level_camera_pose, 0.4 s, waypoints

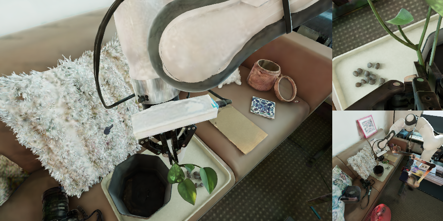R 24 418 189, 20 91 -36, -96 11 -25, 9. Camera 697, 1 78 62, 100 -2 0
R506604297520591464404511475009

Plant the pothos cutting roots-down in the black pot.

R487606283517585450403507478000
